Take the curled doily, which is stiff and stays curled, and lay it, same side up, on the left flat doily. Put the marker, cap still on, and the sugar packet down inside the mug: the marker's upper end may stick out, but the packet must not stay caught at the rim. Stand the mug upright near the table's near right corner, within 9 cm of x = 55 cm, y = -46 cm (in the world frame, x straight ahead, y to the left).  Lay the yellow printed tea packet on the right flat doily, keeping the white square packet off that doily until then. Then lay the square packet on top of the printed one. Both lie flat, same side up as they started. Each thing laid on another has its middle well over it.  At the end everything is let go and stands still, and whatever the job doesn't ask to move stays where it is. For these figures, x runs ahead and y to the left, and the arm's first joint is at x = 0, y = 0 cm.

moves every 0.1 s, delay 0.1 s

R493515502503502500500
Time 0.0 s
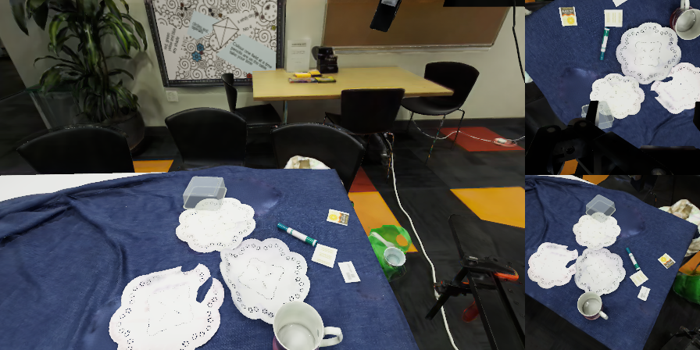C534 R538512348486598514457506410089e656450288

R486529504505503499500
R477549506509506499490
R470563508512508498490
R465574507514509498486
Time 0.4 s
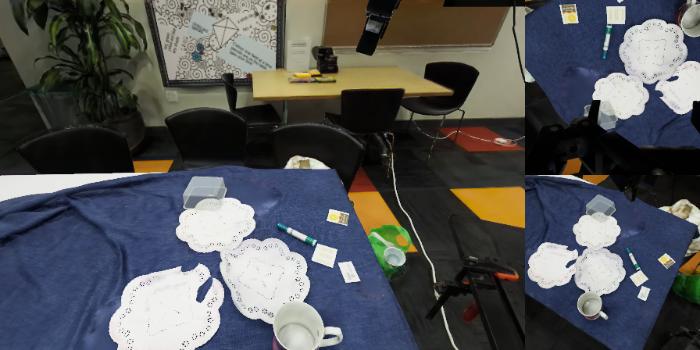C534 R534520349487597518454510412082e653449288

R463579507515510498493
R461581505515510499488
R460580504515511499494
R459579502515511500489
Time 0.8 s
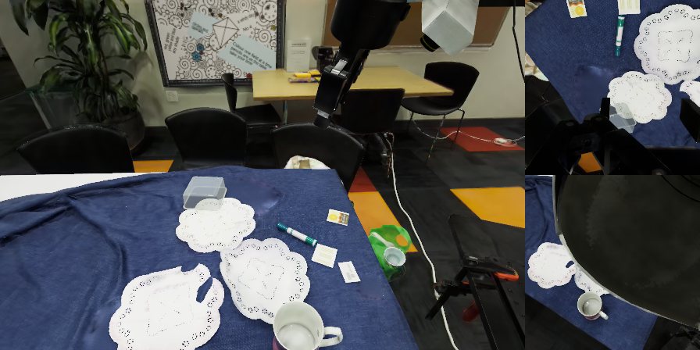C534 R524544349492594534447525419067e639450292

R457579500515511500493
R454578498515510501487
R450577497515510501492
R447578494515510501489
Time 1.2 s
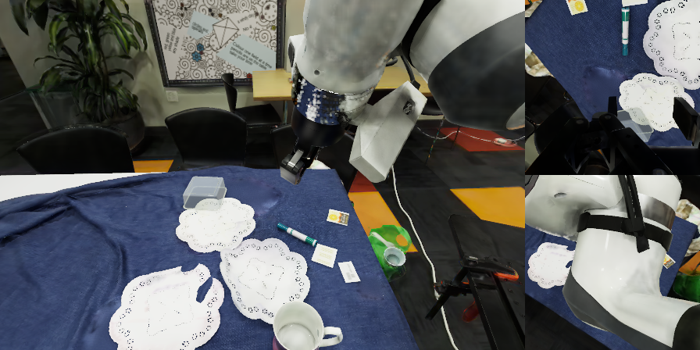C534 R515568347498587549441538429054e619454299

R446578492515511500495
R446577492516512499500
R446577493517512499500
R444576493518511499500
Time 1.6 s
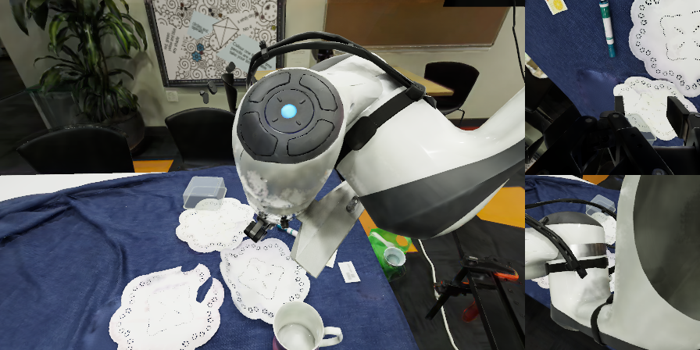C534 R503592342504581559435547440046e596468302

R443576493518511499500
R443572492518511500500
R442569492518510500500
R444557493517509500500
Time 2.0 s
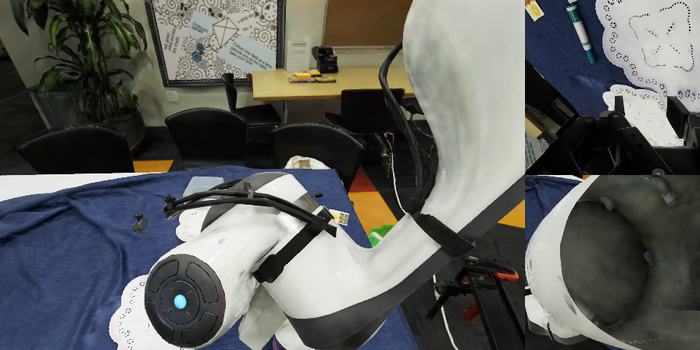C534 R491615337512571569431556454046e576491298

R447547494515508500500
R460529498510506501500
R473515501506505501500
R484503503503504501500
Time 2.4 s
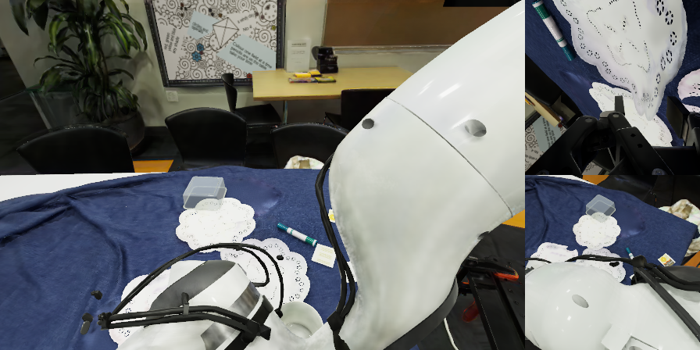C534 R479629334516562577429562465046e566517291

R490496504501503500500
R494494503
R497494502
R499497501
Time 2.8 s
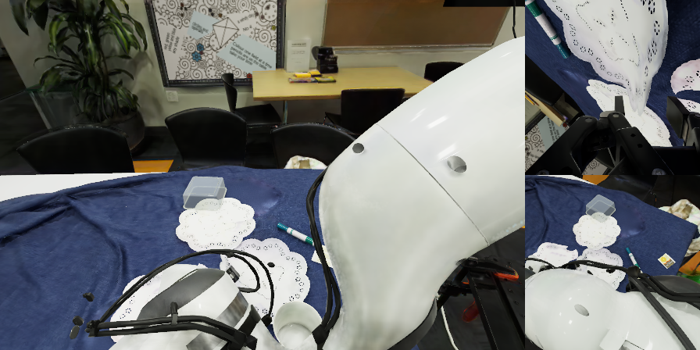C534 R476630334517561578427561468046e565523290

hold
hold
hold
hold
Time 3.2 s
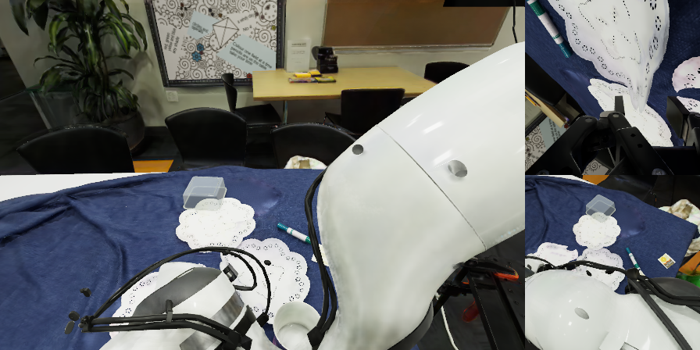C534 R476629334518561578428562468046e565524290

hold
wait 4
R499508509501501500500
R498517517502502499500
R500524525
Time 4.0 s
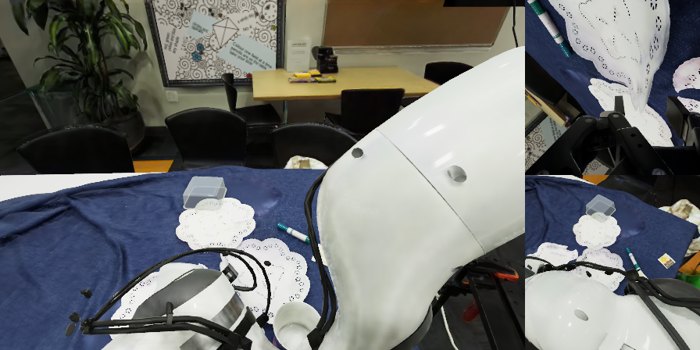C534 R476630335518560578428562469046e565525290

R502528529
R502526526
R500521522
R496514514
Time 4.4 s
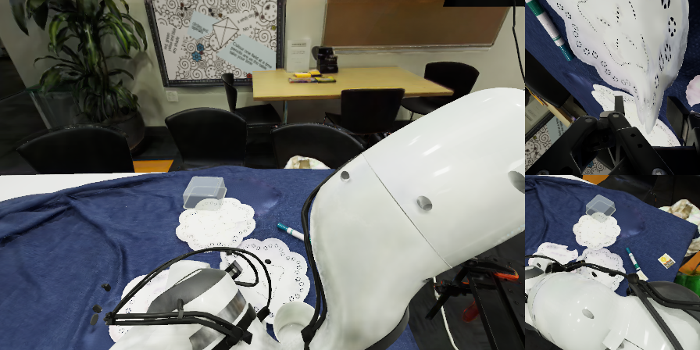C534 R478636343521557579429565473046e565532291

R494509507498498502500
R493506503498498502500
R493505502499498502500
R494505502499498502460
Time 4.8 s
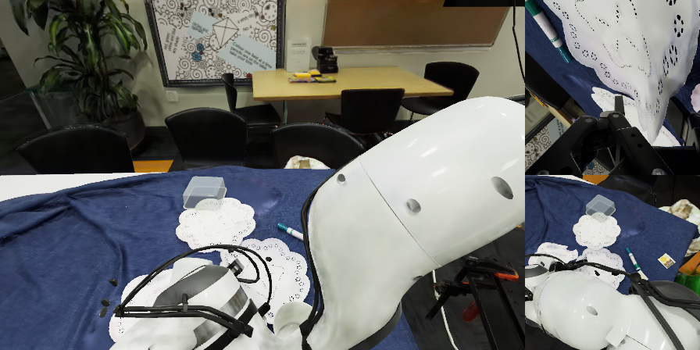C534 R479637345522557579429565473046e565533292

R494506502499498502460
R495505502499498501460
R497504503499499501468
R498502503500499501478
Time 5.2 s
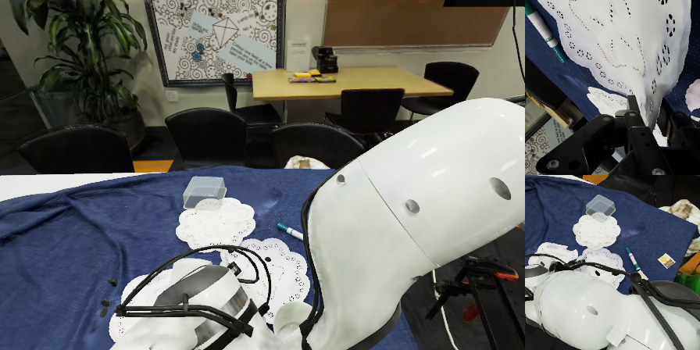C534 R478638345520558579428564471017e565534293

R498500502500499500488
R499499501
hold
hold
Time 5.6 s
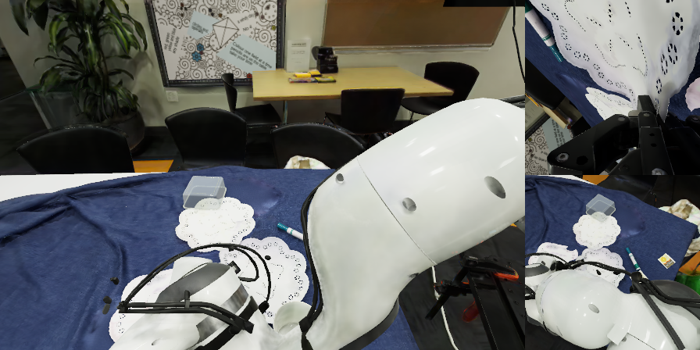C534 R477638346519559579428563471002e565534293

hold
hold
hold
hold
R499488503
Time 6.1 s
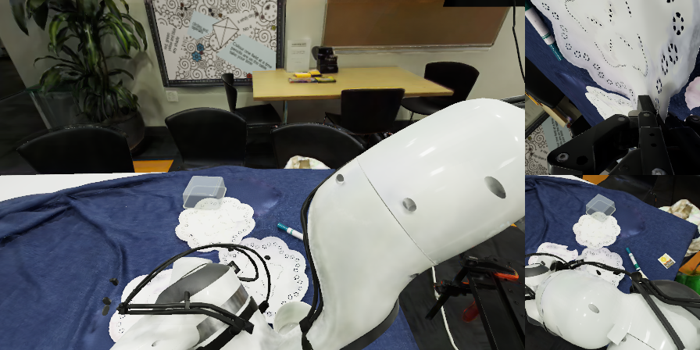C534 R477638346519558579429563470002e565534293

R498476507
R497461511
R497448514
R491443505500493500498
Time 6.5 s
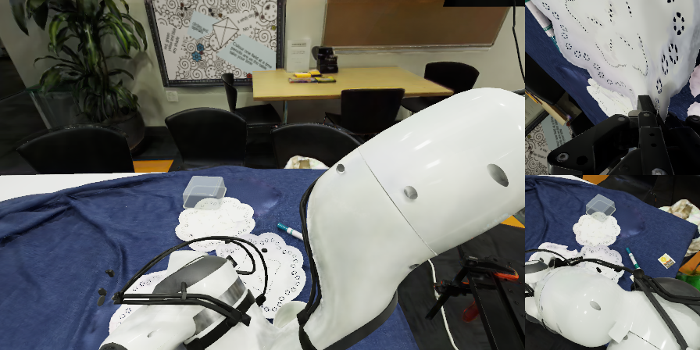C534 R475634347518559579428563470002e565531294

R487442496500485499498
R480457476500476499498
R477470461499470498498
R475484450500467497498
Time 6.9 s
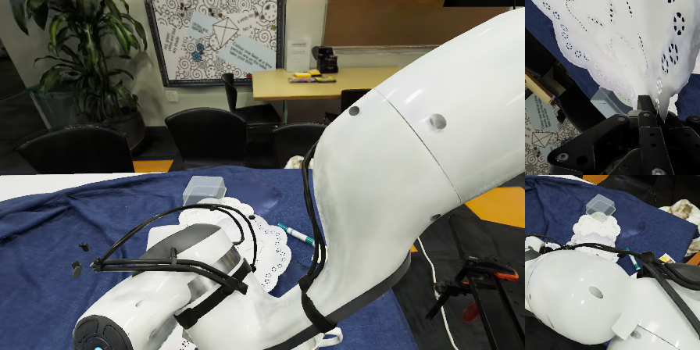C534 R465620346504559581433561458002e566520294

R475492446500466497498
R475498447500466497498
R473500450500466498498
R472503454500466498498
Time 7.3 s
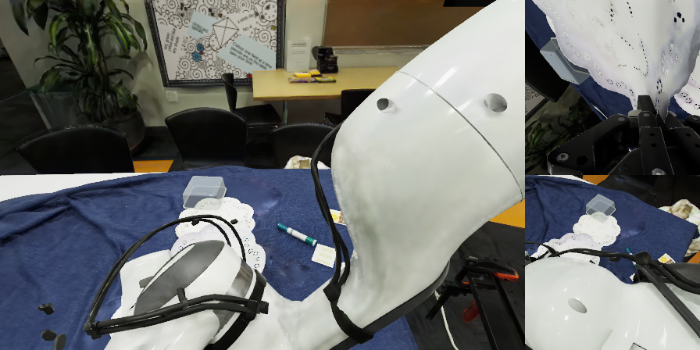C534 R452619329475560576454561436002e567513290

R471505455501465498498
R474510460501468499498
R476514464501471499498
R486512478501481499498
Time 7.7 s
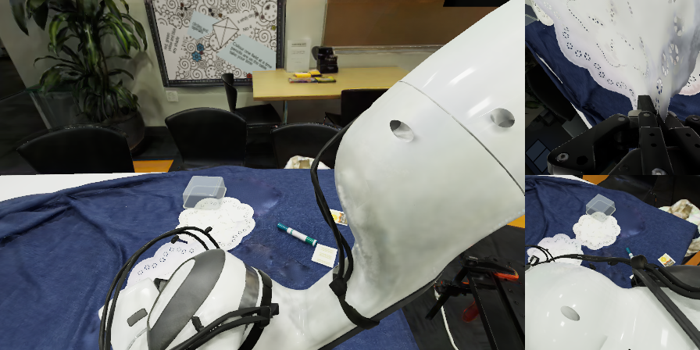C534 R441622315450561562480561423002e567513289

R492508489501490499498
R494502497501495500498
R495498499
R496497500
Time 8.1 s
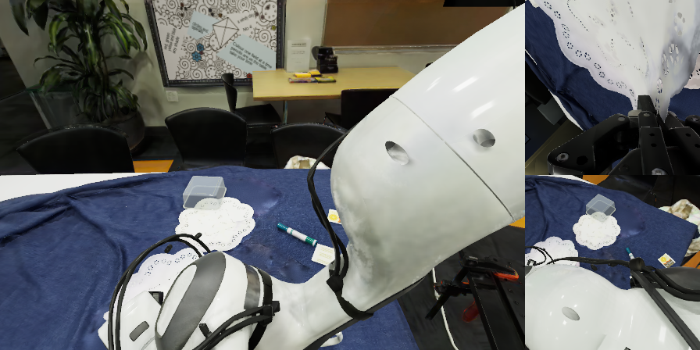C534 R439625310444562555490561422002e566515289

R497498501
R498499501
hold
hold
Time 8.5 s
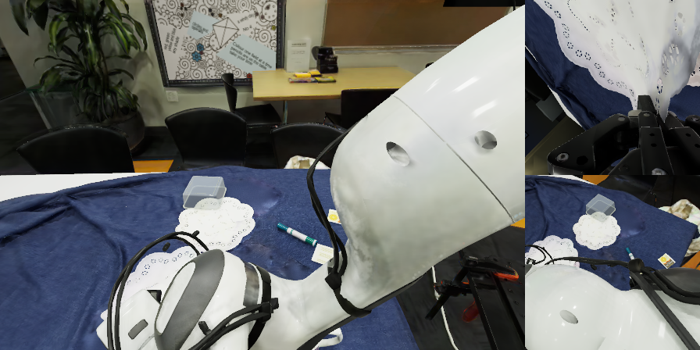C534 R438624311442561555492562422002e566515289

hold
hold
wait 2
R501511500
R501522500
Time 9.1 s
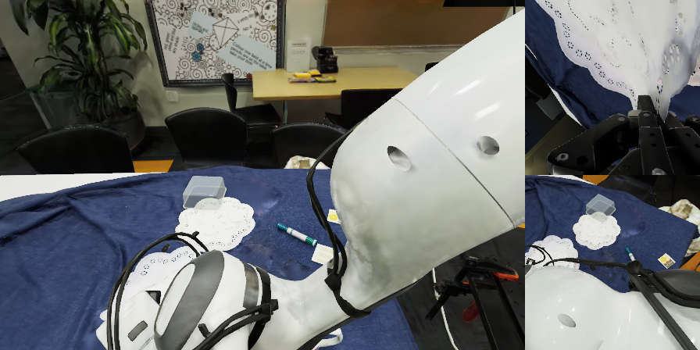C534 R438624310442561555492562422002e566516289

R500529500
R499531500
R498525499
R496518499
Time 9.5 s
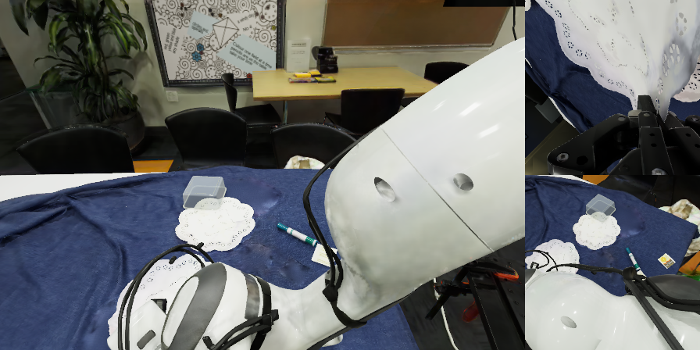C534 R439632311443561555491562422002e566521289

R495509499
R495502500
R496499500
R498498501
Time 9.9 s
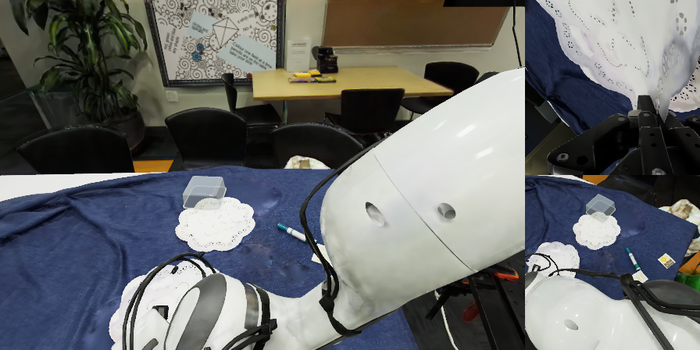C534 R439636310443561555491562422002e565525289

R499499501500501501536
R499499501500501501536
R500500500500501501532
R500500500500500500523
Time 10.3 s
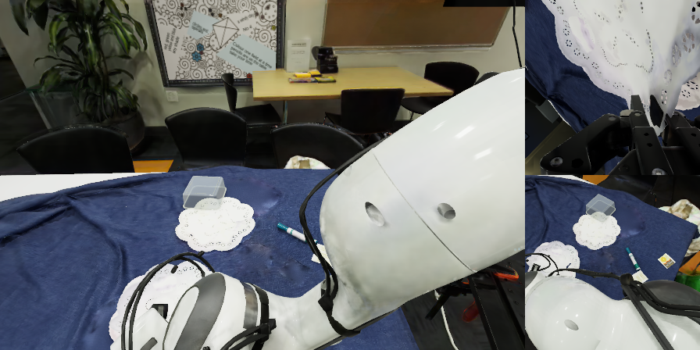C534 R438635310443561555491561422020e565525289

R500500500501500500514
hold
hold
hold
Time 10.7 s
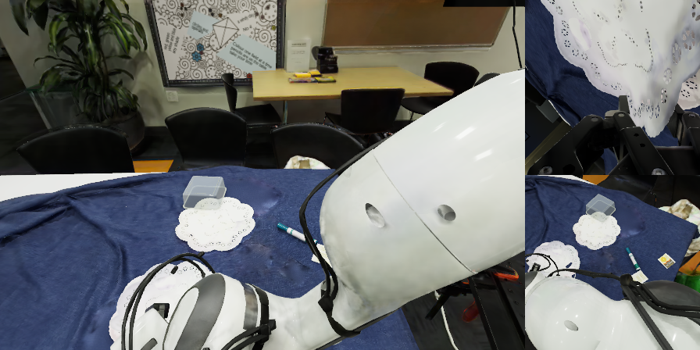C534 R438636310442561555490562422038e565525288

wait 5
R509491493
R517483485
R533472479497500496500
R549462476493501492500
R573458489487500484500
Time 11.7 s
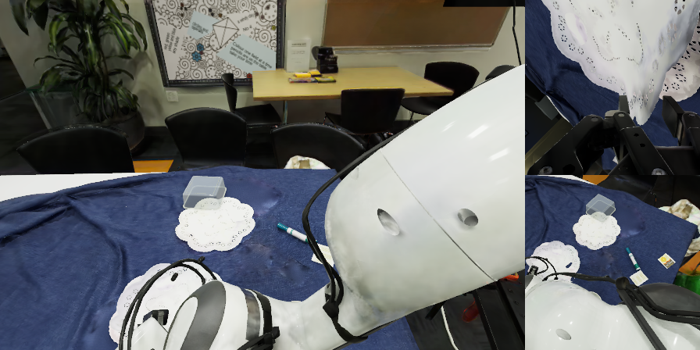C534 R440633306442561554492562422038e566521287

R594460501480500477500
R610467513475498471505
R618471520473497468505
R621476522472496469500
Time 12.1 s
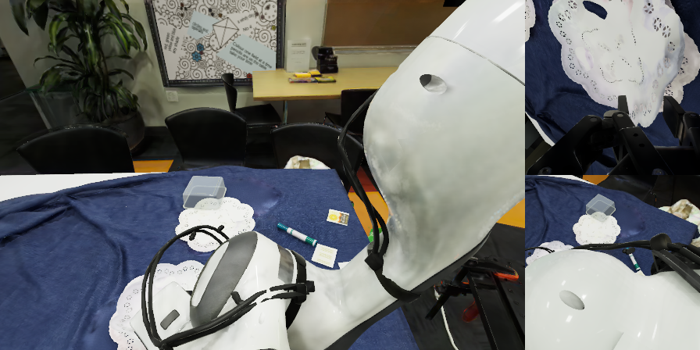C534 R458625307455577544500550413041e572500293

R620479520472494470500
R615484516473493472500
R609487513473493474500
R594494510477494478500
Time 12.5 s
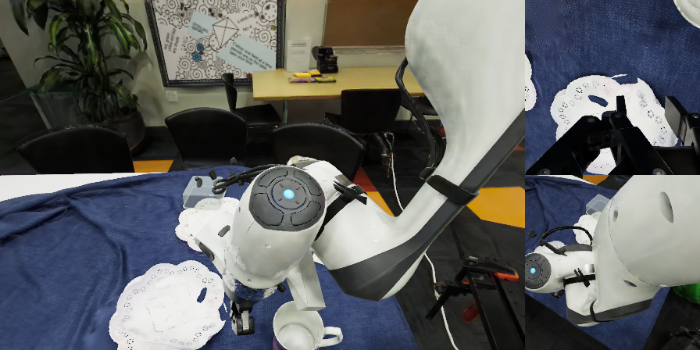C534 R488623318481596521512523403043e584483313

R581499506481494481500
R555498498487495487500
R533495491492496493500
R518492487495496497500
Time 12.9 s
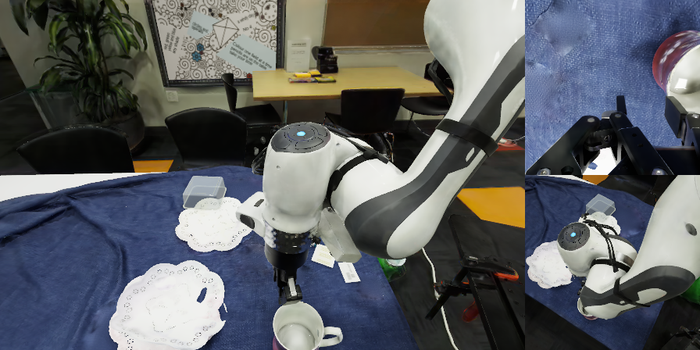C534 R508624324498600503517504402043e593479326

R511491486497497498500
R510490488498497498500
R510490491498498498500
R509491495
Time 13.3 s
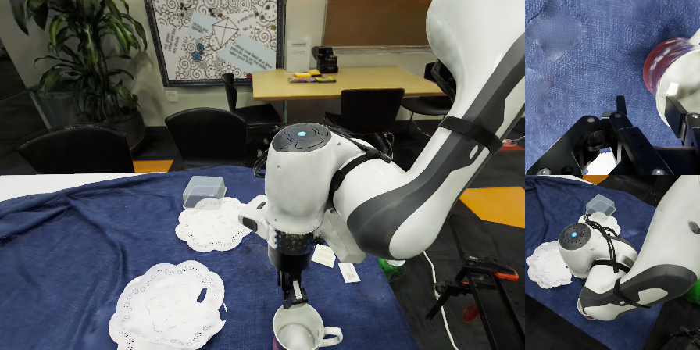C534 R509624321500600501519501402043e594479327

R507492499
R505495501
R503498501
hold
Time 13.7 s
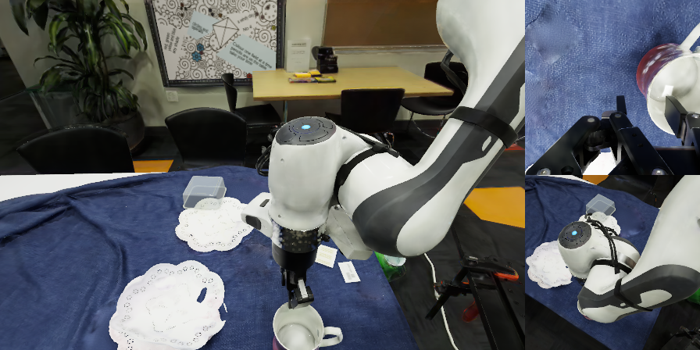C534 R511622320501600500520500402043e596477326

hold
R498501499
R497501500
R497501500
R497501500
R497501500
R497501500
R497501500
R497501500
R497501500
R498501500
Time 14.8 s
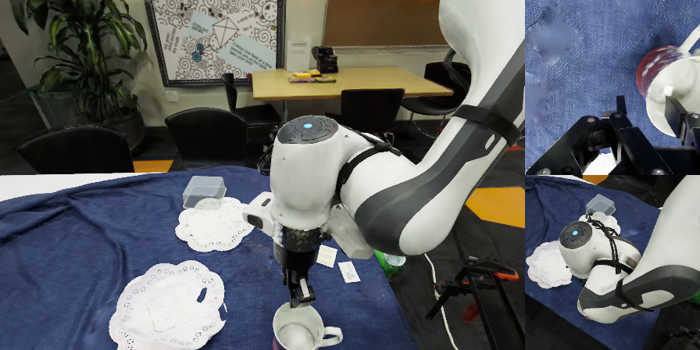C534 R512622321501600500520500402043e596476326

R498502500
R499502499
R499502499
R502511494
R505520489
R504528489
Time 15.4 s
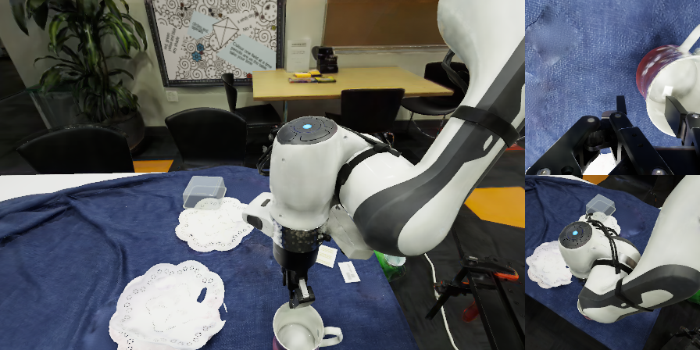C534 R512623320501600500520499402043e595477326

R502533493
R499530498
R496526502502501503500
R495516504502501503500
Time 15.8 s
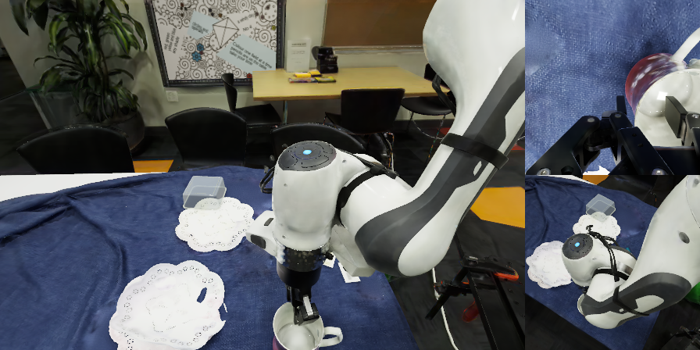C534 R514631317503600498521497402043e592481327

R495509505503501503500
R495504505503501503500
R495501504503500503500
R496501503503500502460
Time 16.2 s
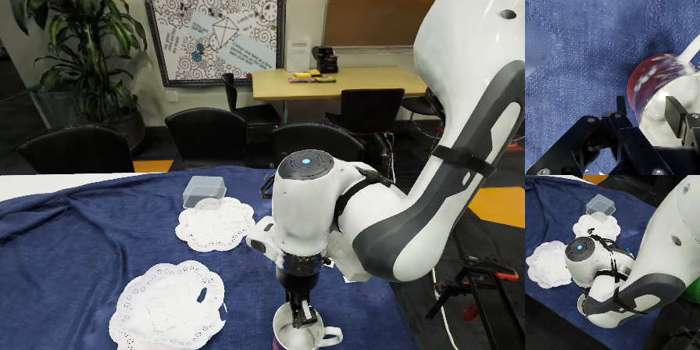C534 R513634317502600497521497402043e591483327

R497501503503500502460
R498501502503501502461
R499501501502501501471
R500500501501501501481
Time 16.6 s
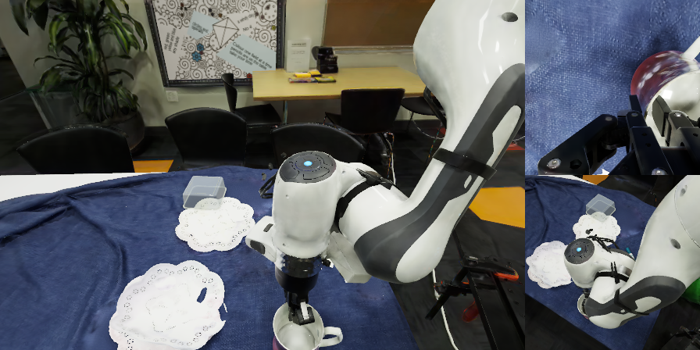C534 R512634318500600499521499402014e590484327

R501500500500500500491
R503500501500500500492
R503500502500500499493
R503500502500500499493
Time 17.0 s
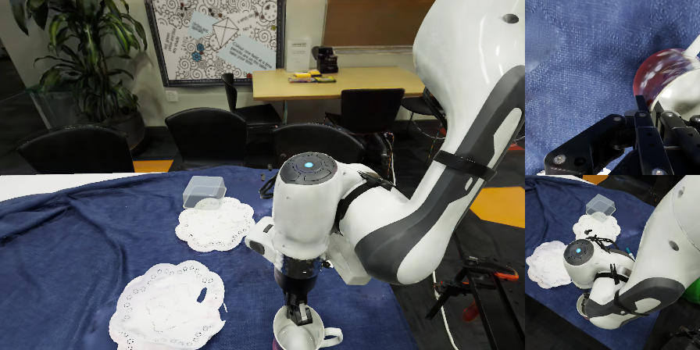C534 R512634317500600500520500402008e590483326

R503500501
R503500501
R503500501
R503500501
R503486501
R503471501
R509461518500505500493
R515453533499510500493
R524458551499514500494
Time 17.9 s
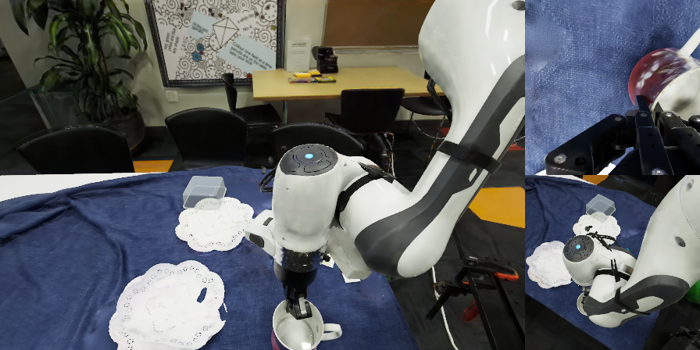C534 R512630320499600500517501401006e592481327

R529465560498516500494
R531474562497516500494
R530480561497516500494
R528484560497516500494
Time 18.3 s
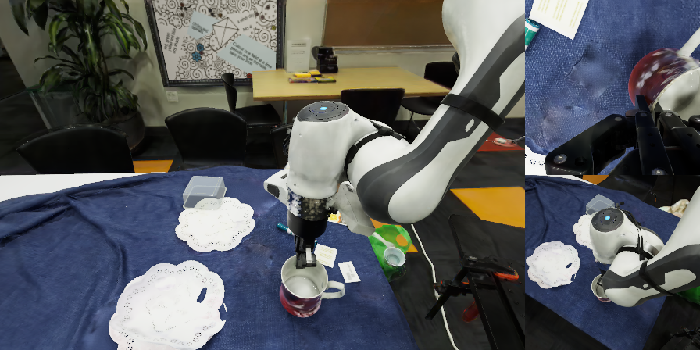C534 R521622343499600501496500400006e602475331

R527485560497517500494
R525486560497517500494
R523487561497516501494
R521488563497516501494
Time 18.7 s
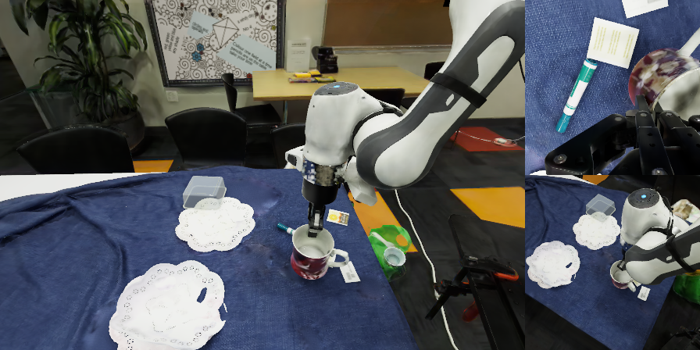C534 R530621361499600500479499402006e608474335

R519489564497516501494
R518491565497516501494
R516493565497516502494
R514497565497517502494
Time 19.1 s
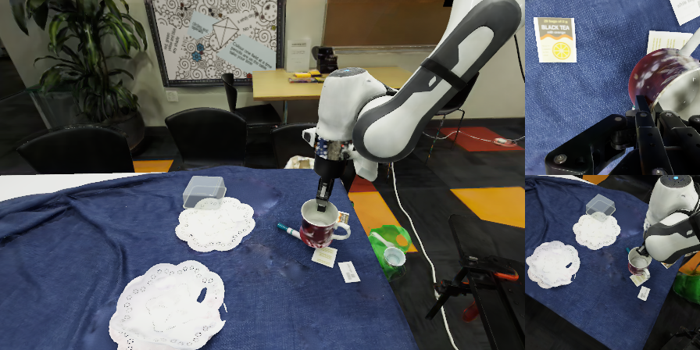C534 R539619382499600500461500408006e613474340

R513500566496517502494
R512502566496517502494
R511503567496517503494
R511504568496516503494
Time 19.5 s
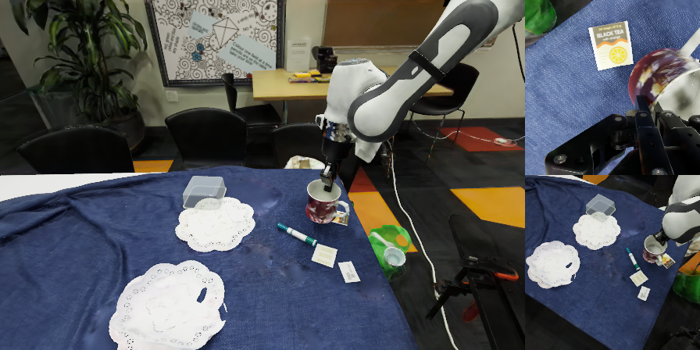C534 R548619402499600500444500417006e616477345

R511505568496517503494
R510506569496517503494
R509507570496517503494
R508508569496517504494
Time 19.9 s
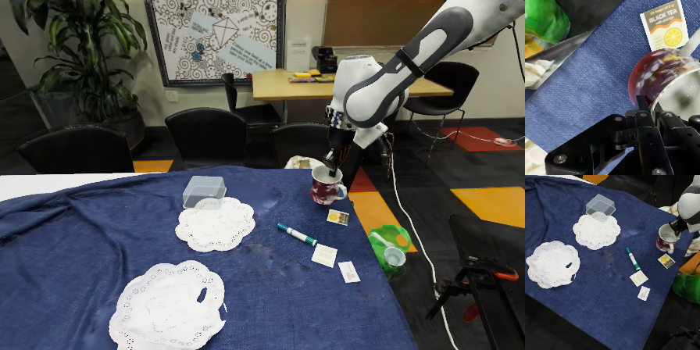C534 R556621423499600500430499429006e618484352

R507510568496518504494
R504512561496516504494
R502513555496515504494
R494509536496510504494
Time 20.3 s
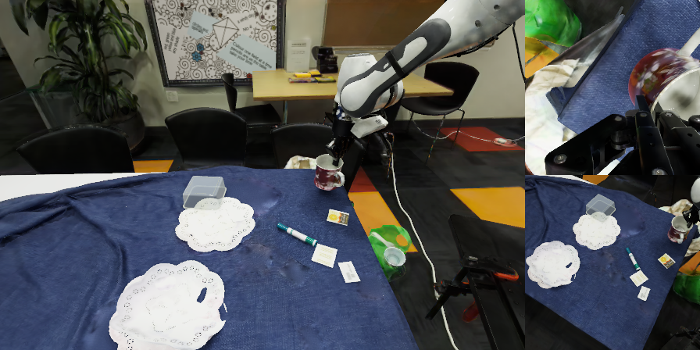C534 R564623442498600499419498441006e619493358

R489505521497507504494
R485501509497504504494
R485498503497503504494
R486496501497502503494
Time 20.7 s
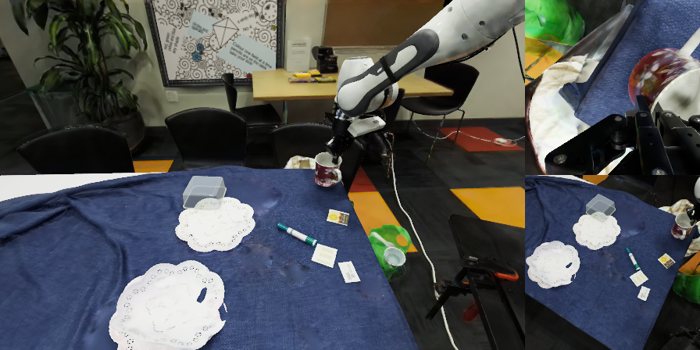C534 R565626449498600499416498446006e619500362

R486495500497502503494
R488496500498501503494
R491498499
R496501499
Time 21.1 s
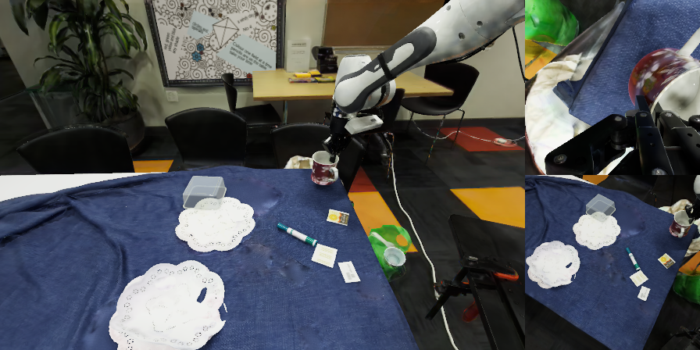C534 R563625450496600497415495448006e619501362

hold
hold
hold
hold
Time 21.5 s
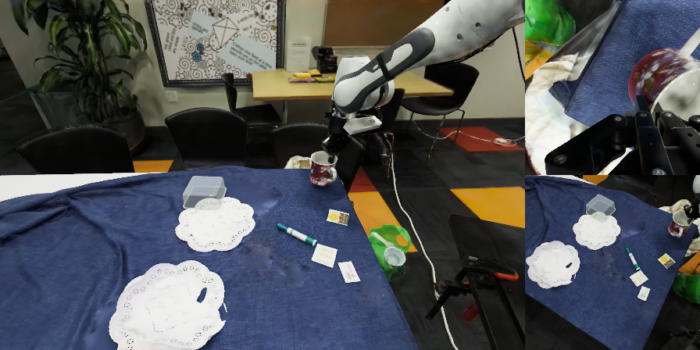C534 R562626449495600497415494448006e619501362

hold
hold
hold
hold
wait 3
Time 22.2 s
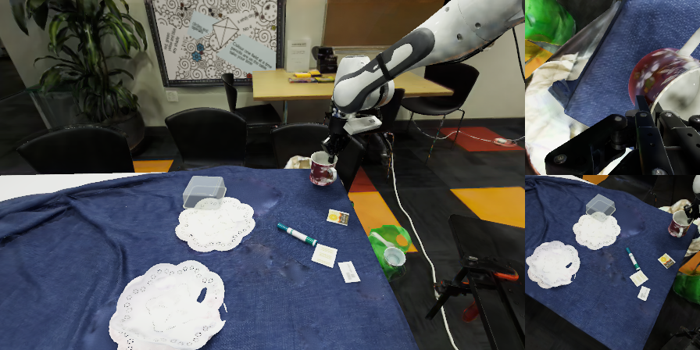C534 R562626449495600497415494448006e619502362

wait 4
R499511500
R499523500
R499528500
R499530501
R498522504
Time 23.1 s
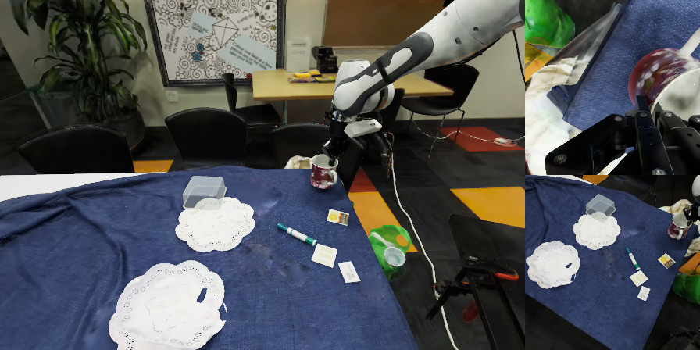C534 R562629448495600495415493448006e619503363

R498514507
R498507508
R498504508
R498504507
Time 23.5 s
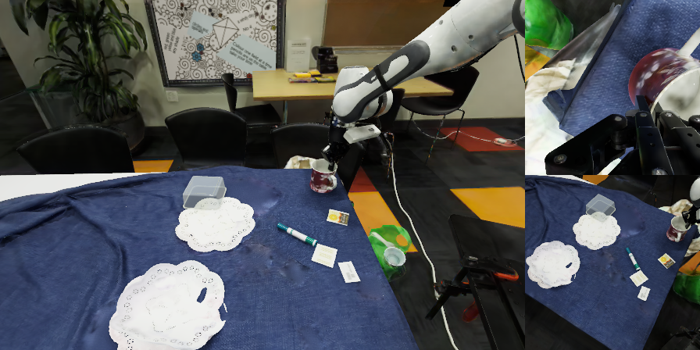C534 R562633448495600495415493448006e618505363

R499505506
R499506505501500500530
R499505504501500500530
R499504502501500500527
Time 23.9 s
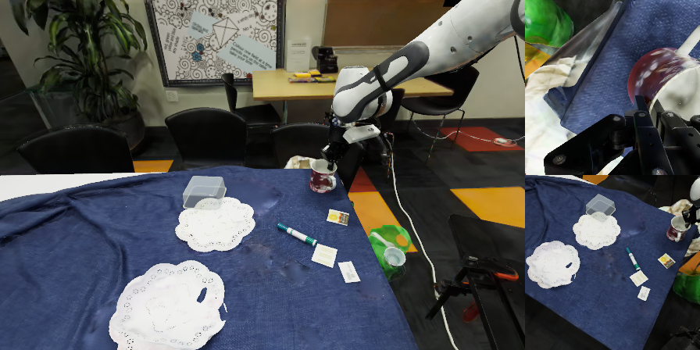C534 R562633449494600496415493448013e618506364

R499503500500500499518
R500503499500500499509
R500502498
R500501498
